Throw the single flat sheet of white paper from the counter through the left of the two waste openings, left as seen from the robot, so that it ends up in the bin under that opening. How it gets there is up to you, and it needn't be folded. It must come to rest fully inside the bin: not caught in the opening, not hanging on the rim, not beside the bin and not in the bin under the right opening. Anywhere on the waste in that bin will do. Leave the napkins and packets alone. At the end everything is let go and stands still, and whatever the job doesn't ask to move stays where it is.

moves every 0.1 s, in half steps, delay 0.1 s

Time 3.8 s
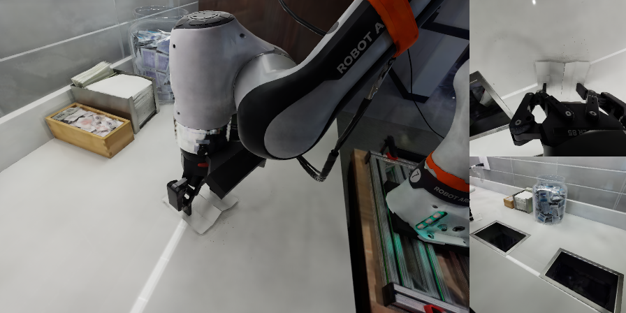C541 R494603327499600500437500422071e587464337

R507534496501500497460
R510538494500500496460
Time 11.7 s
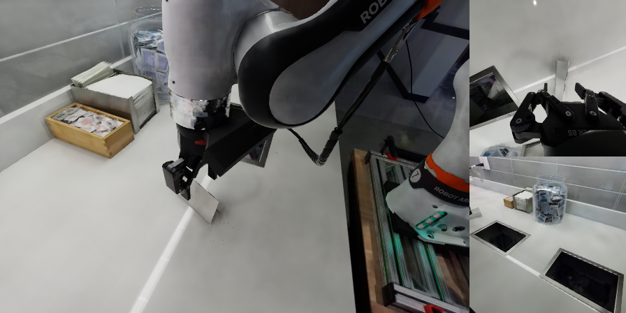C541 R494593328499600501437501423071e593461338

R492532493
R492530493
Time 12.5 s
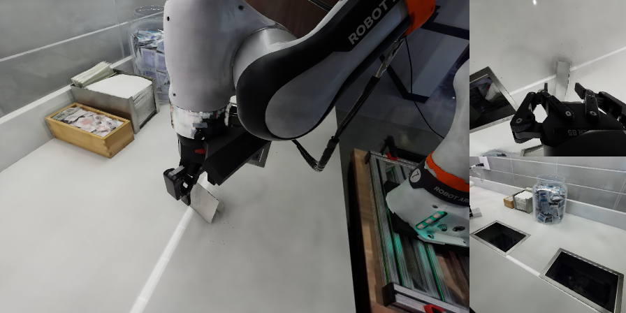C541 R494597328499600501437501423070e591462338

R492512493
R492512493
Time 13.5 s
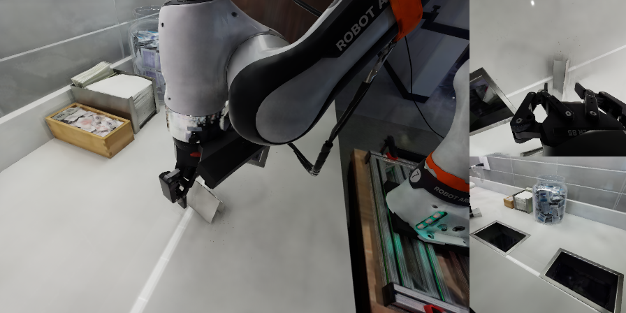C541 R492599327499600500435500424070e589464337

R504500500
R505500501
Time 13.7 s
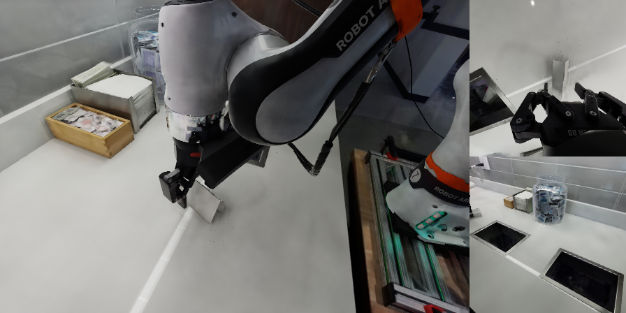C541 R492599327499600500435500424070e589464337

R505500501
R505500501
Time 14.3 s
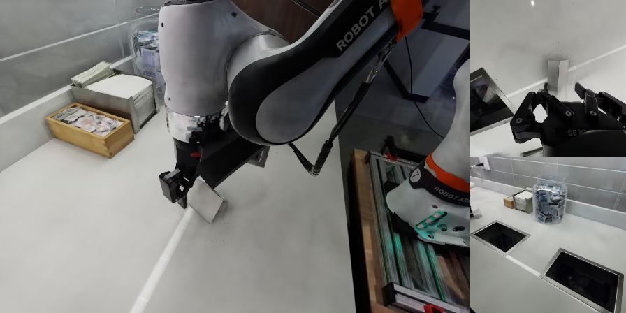C541 R492599327500600500435500424070e589464337

hold
hold
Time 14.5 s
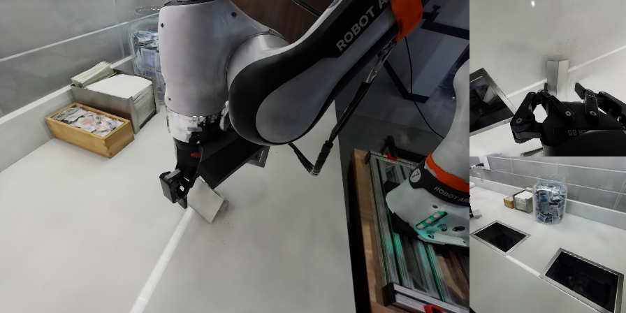C541 R492599327500600500435500424070e589464337

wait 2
R505498504500500500490
R509498508500500500490
R511498512500500500478
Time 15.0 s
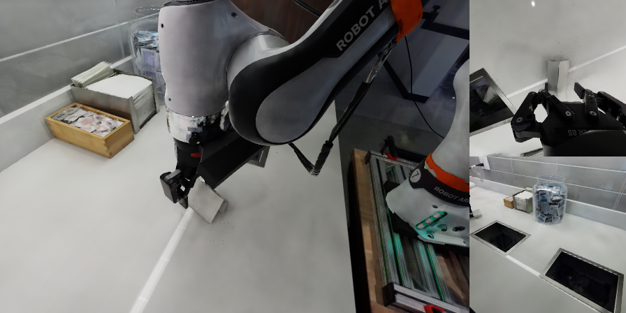C541 R493599327500600500435500424064e589464337

R512498514500500500485
R510494513500500500460
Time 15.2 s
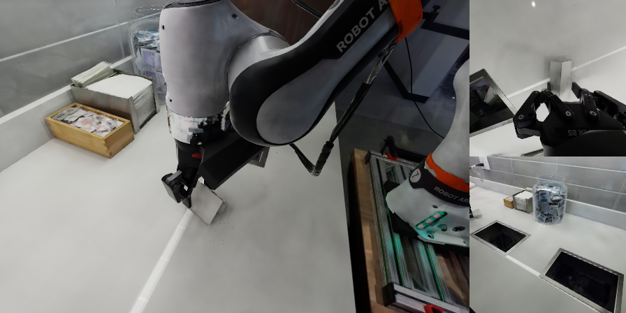C541 R493599327501600500435500424052e589464337

R506492510501500502460
R503492510501500502460
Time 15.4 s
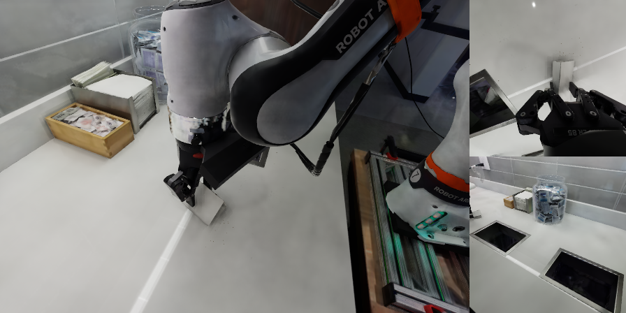C541 R494600328501600500435501424041e589464337

R505492509501500502464
R505492509501500502474
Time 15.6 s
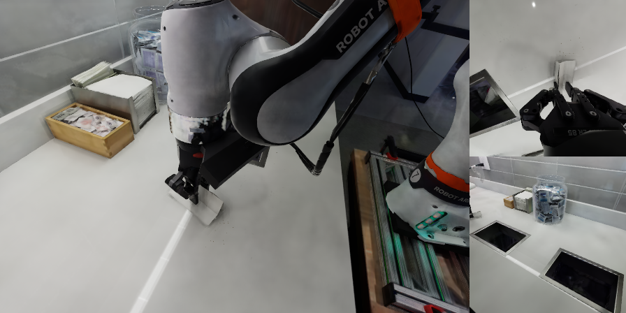C541 R494599328501600500435501424022e589464338

R503492510501500502484
R502494508501498502494
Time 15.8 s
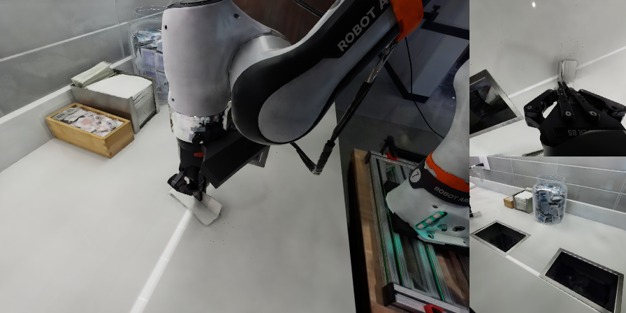C541 R494599328501600500435501424005e589463338

R500498504
hold
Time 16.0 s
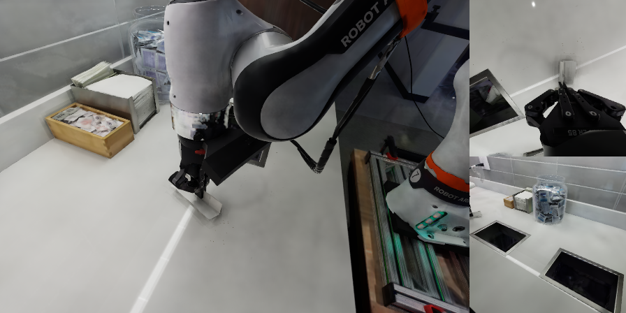C541 R494598329500600500435500424003e590463338

R498504501
R498504501
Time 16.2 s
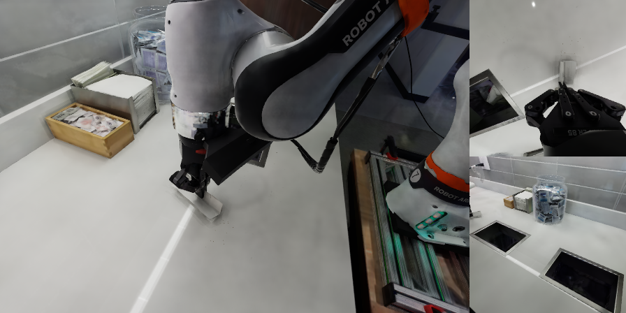C541 R495598329500600500435500424003e590463338

R497504502
R497502502
R497502502
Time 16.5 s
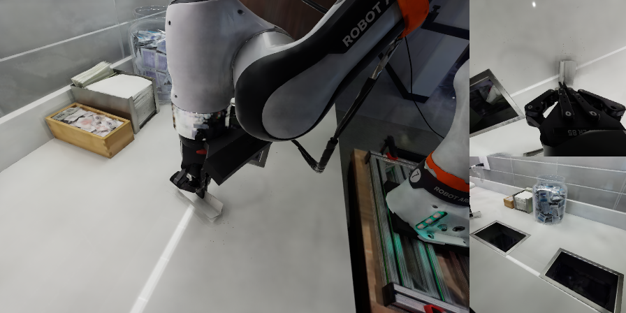C541 R495598329501600500435501424003e590463338

R496494500
R496486500
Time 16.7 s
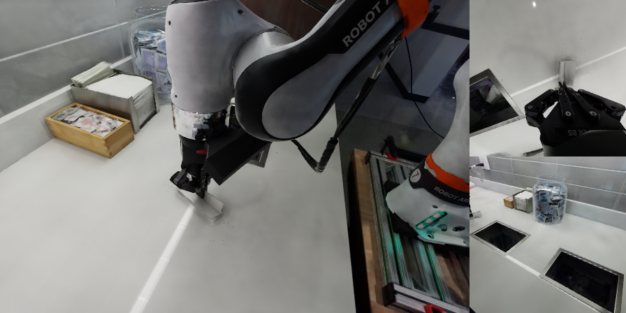C541 R495598329501600500435501424003e590463338

R496460500
R496434500
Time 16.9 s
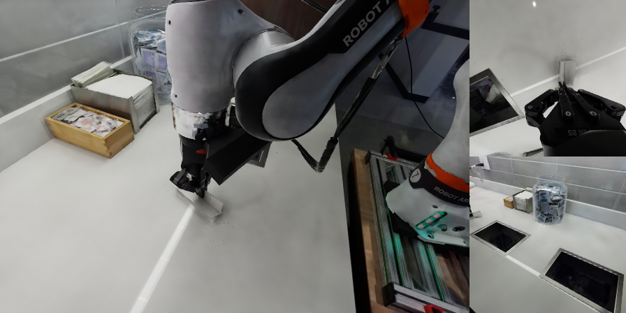C541 R494598329500600500436500424003e590462338

R498406501
R503386501
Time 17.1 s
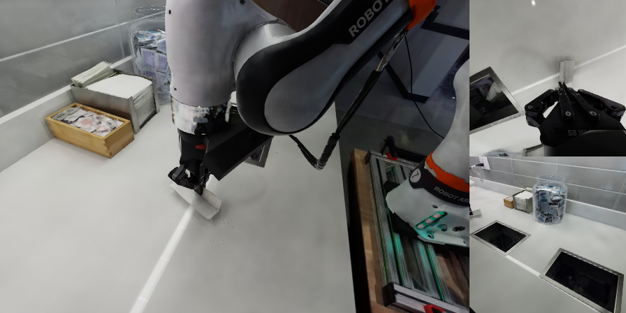C541 R494594329499600500436500424003e592461338

R504410500
R504440500
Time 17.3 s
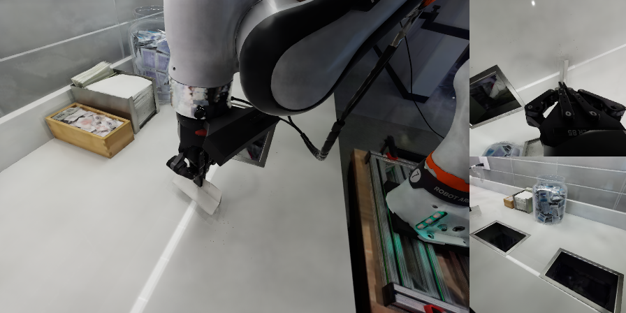C541 R493587329498600500436499424003e596459338

R504474500
R504494500
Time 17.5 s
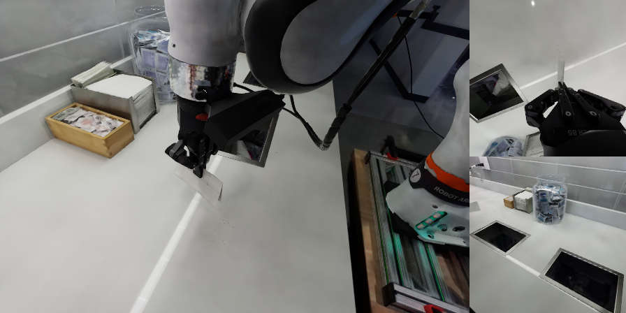C541 R494582329498600500436499424003e599458339

hold
hold
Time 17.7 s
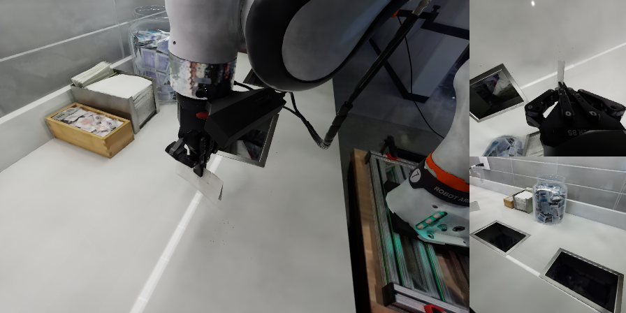C541 R494582329498600500436499424003e599458339

hold
hold
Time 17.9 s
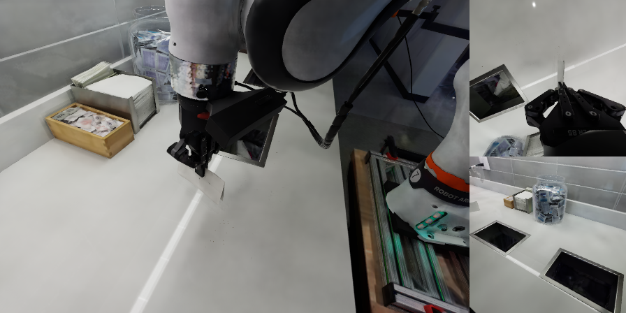C541 R495582329499600500436500423003e599458339

R495498499
R495498499
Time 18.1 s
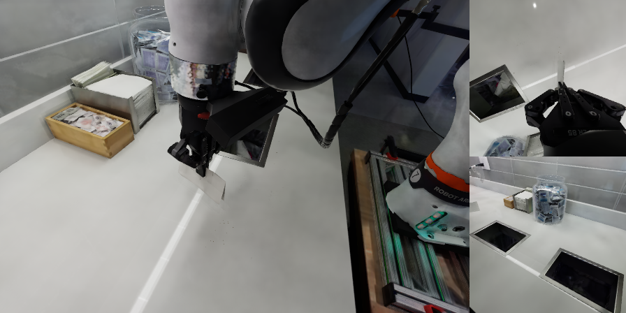C541 R495582329500600500436500423003e599458339

R495500499
R495502499
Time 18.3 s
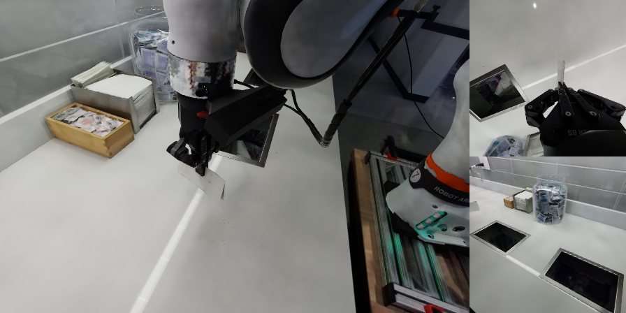C541 R495581329500600501436500423003e599458339

R496504498
R499504498
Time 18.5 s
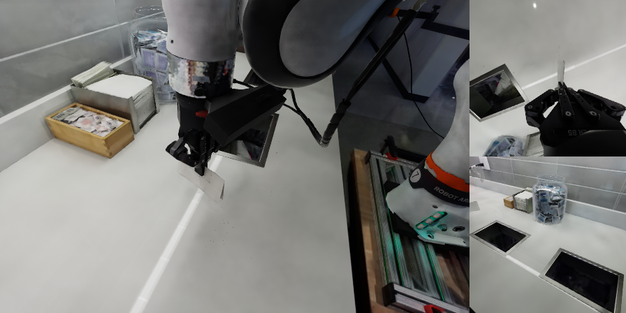C541 R494581329500600501436500423003e599458339

hold
hold
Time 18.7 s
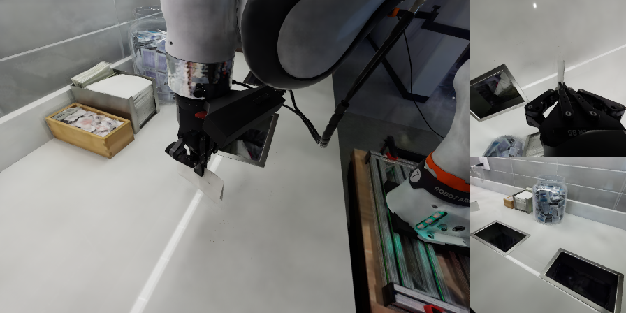C541 R494582329500600501436501423003e599458339

hold
hold
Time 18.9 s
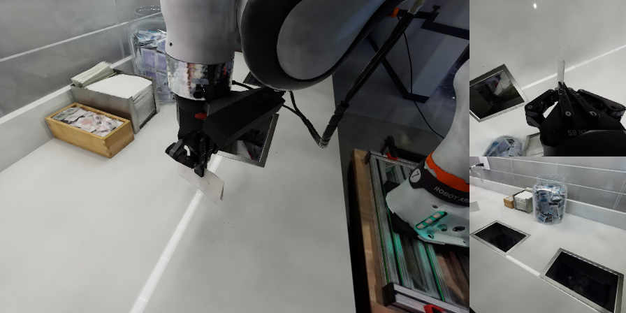C541 R494582329500600501436501423003e598458339

R509500525496510505498
R519500549493518508498
R529502575493524511498
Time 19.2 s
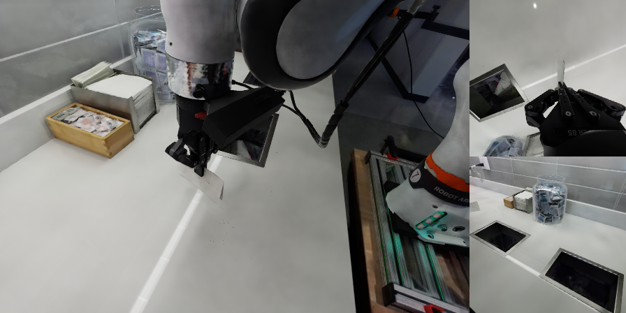C541 R494582330500600501435501424003e599458339

R540502587492526514498
R549498590490526515498
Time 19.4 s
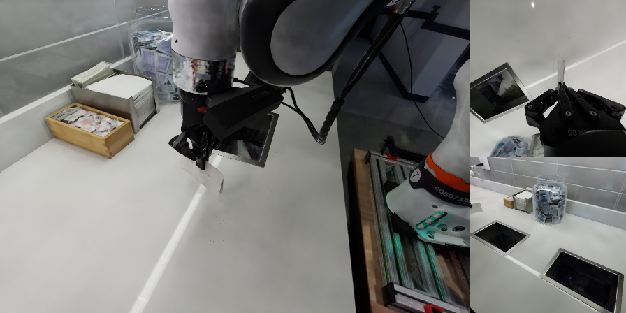C541 R495583336499600500431500427003e599457340

R553496585488524516498
R554494582488522516498
